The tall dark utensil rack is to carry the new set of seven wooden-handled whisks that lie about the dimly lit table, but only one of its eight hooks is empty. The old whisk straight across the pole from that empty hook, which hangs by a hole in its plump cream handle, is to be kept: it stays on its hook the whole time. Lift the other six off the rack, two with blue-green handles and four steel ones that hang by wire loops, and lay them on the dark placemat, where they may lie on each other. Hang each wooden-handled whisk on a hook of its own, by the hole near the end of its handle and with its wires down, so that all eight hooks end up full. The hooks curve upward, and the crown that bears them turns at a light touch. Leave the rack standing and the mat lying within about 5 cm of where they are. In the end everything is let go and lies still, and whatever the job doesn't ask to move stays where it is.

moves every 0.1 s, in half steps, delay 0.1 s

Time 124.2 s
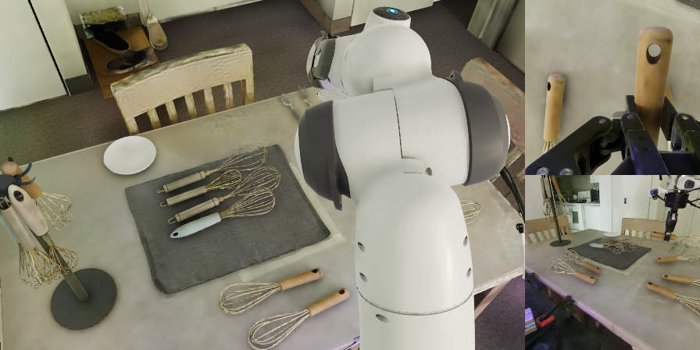C551 R551700438493600494437500577024e536587333

R399408405481518513490
R397408405482518514490
R396406406482520516490
R394406406483520518490
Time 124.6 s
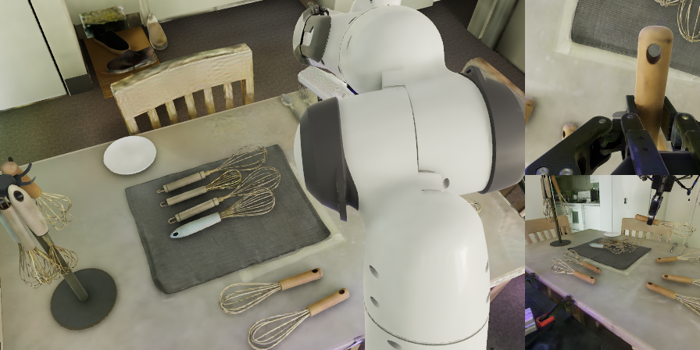C551 R536686426484597484442504581024e536579324

R390406408483520520490
R389408410484520522490
R387408411482522523490
R387408411482522523490
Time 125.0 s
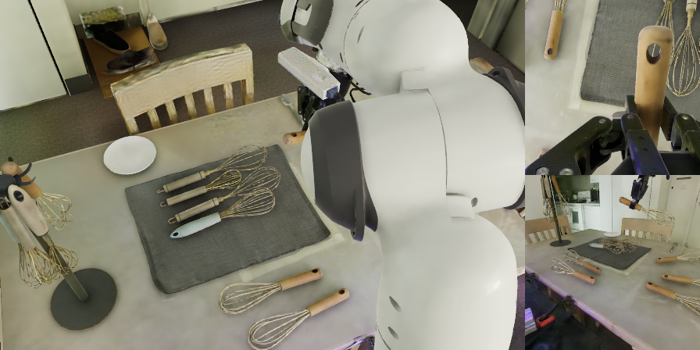C551 R520671415472593477447505585024e537573315

R387410413484522522490
R387412413484522522490
R385412411484522522490
R397428418485520520490
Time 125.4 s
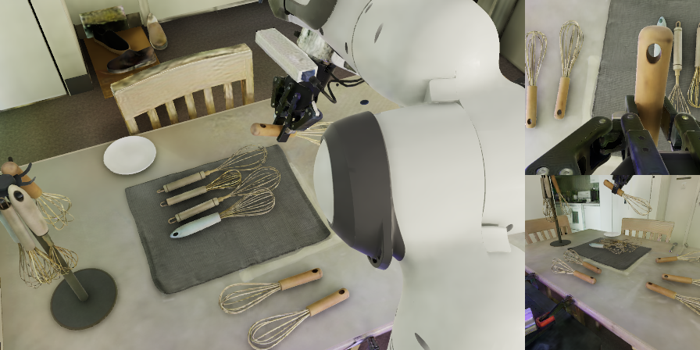C551 R503657403459587472452506588024e539568306

R408442425486518515490
R419456432488518514490
R439472448490516509490
R439480448490514509490
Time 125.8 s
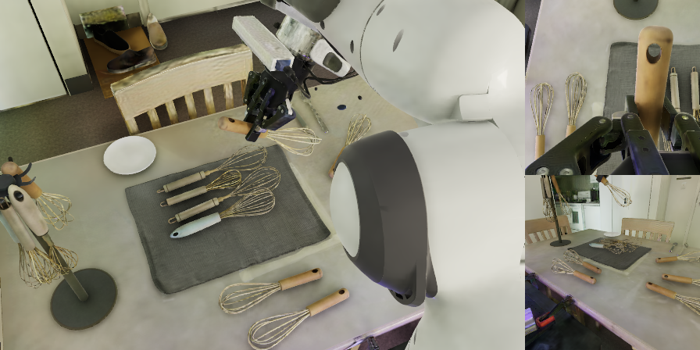C551 R490647394450581470456507590024e540565298

R435482448489516512490
R423480443489516512490
R436486452490516509490
R434488452492516509490
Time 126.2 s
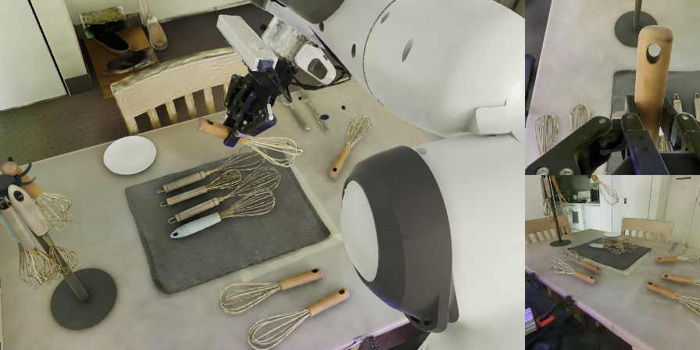C551 R481644387444576467458508590024e541564294

R429492452493518511490
R421496450494520513490
R434500459494518508490
R433506457494518508490
